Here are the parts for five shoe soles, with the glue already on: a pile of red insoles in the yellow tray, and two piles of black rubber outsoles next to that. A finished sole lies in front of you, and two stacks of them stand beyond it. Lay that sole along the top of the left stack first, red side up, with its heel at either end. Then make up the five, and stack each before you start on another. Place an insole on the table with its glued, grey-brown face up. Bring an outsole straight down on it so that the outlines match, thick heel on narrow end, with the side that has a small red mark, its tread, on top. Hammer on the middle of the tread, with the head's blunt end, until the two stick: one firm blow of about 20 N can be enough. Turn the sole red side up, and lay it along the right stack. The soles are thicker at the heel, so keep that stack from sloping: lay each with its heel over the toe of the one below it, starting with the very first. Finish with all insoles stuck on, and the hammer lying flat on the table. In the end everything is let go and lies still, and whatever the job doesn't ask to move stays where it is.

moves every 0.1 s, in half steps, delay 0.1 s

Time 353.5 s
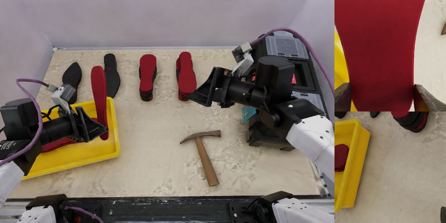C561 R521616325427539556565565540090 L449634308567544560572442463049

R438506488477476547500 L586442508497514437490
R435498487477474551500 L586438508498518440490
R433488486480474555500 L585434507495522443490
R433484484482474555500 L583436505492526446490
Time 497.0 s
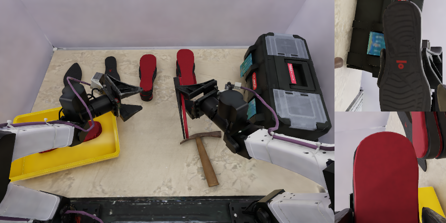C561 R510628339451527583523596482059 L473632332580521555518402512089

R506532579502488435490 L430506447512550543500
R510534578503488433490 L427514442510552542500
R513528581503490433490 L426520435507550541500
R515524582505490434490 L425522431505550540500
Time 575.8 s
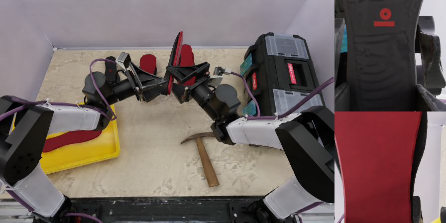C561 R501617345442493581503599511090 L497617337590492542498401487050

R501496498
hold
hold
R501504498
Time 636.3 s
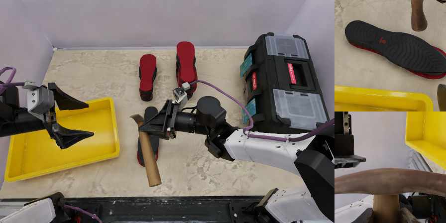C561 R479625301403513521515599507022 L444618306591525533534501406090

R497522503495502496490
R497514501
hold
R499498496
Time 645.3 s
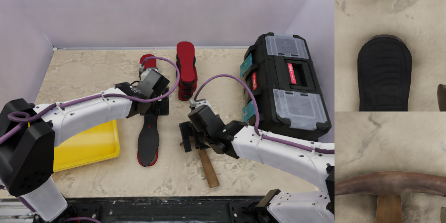C561 R527666307488587547597500525089 L482659335500581558600501499090

R505428498501500504500 L507550505504504499500
R506424500502498507500 L510532508505504498500
R505424504503496516500 L509512510508504496500
R504426508504494525500 L507502511506504496500
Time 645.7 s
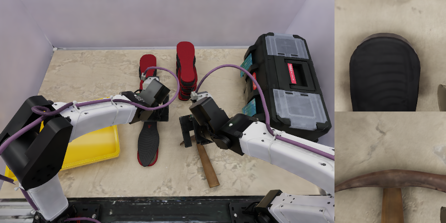C561 R527653310484585551597504524089 L482666335500581558600501499090

R499424515507490534500 L502500507
R491418520510486542500
R480412525513482547500
R472408530515478552500
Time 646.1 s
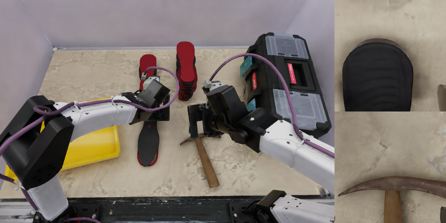C561 R529644313472580554596518523089 L483666336502581559600499498090

R466402537518476555500 L496500501
R465400538522476557500 L496498501
R465418528520478544500 L497498503
R464420523522478540500 L499496504
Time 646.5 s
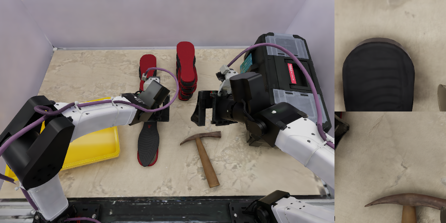C561 R528634319455569557589537526089 L483667335502581559600500497090

R465422519521480537500 L499496502
R471420521521482537500 L502496501
R478428520520486533500 L500496500
R477432517519486530500 L500496500
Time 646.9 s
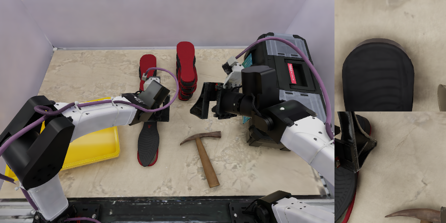C561 R526628322444560557583547531089 L483667335502581559600500496090

R476438513518486528500
R479442512516488525500
R481444510517488523500
R481446510516490521500
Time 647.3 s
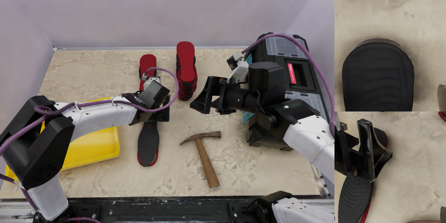C561 R525624323438554558578553534089 L483667335502581559600500496090

R485452507515490516500
R485452507515490516500
R487452508515490518500
R489456507514492516500
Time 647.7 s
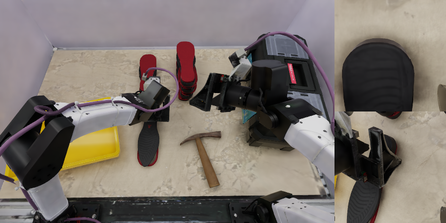C561 R524622324436550558575556535089 L483667335502581559600500496090

R490462505512492513500
R489466502511492510500
R489468502512492509500
R490470503512492509500
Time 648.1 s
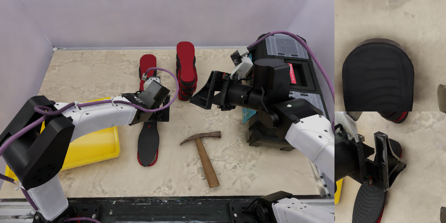C561 R524621325434548558574558536089 L483667335502581559600500496090

R490470503512492507500
R493474502511492506500
R494480500509494503500
R496486499506496502500
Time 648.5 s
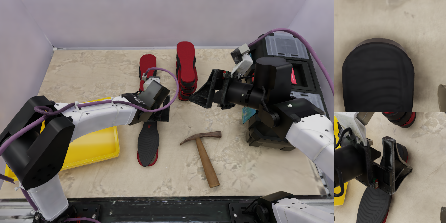C561 R523618325431544558571559540089 L483667335502581559600500496090

R499494497
hold
hold
R502504501
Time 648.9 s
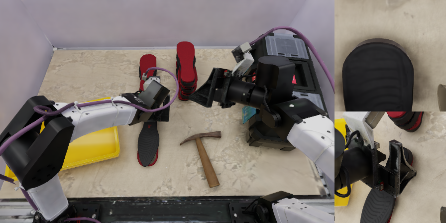C561 R523616325430542558570559541089 L483666335502580559600500496090

R502504501
R502504501
R502504501
R502504501
R502504501
R502504501
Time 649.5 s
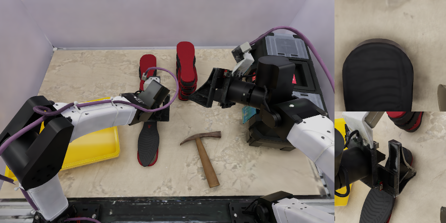C561 R523616325430542558570558542089 L483666336502580559600500496090

R502504501
L500500500499500502460
L500500500499500502460
L500500500499500502460
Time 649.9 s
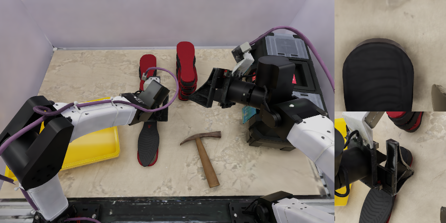C561 R523616325430542558570558542089 L483666335502581559600501496053

L501500503502500501460
L501498503502498501460
L501500503502498501460
L499500504502498501460
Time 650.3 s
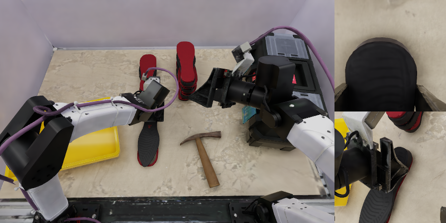C561 R523616325430542558570558542089 L483667335502581559600501496051

L501496504
L499492504
L501480504
L501470504
L501454504501498498490
L502438505
L507428509504498484490
